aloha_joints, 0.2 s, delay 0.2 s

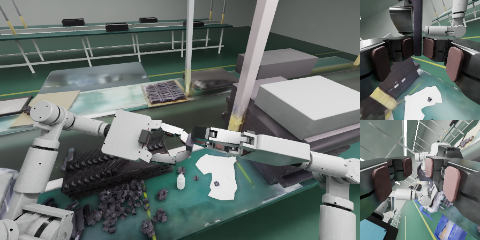R joints 116 -87 -72 -95 94 96 -1, 425 -37 450, 18 98 10, 51 -1 -86, 37. L joints -120 -93 99 -97 -89 94 84, 439 -37 371, -19 -98 -8, -82 21 -54, 19. Torso joints 332. Base. Camera 58 1 789, 79 0 -61, 1 -100 1
[-2.087, -1.623, 1.728, -1.693, -1.549, 1.635, 1.469, 0.18, 2.024, -1.521, -1.249, -1.651, 1.645, 1.679, -0.020, 0.36, 0.332, 0.000, 0.000, 0.000]

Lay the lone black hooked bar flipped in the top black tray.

[-2.087, -1.624, 1.728, -1.693, -1.549, 1.635, 1.469, 0.18, 2.024, -1.521, -1.249, -1.651, 1.645, 1.679, -0.020, 0.38, 0.332, 0.000, 0.000, 0.000]
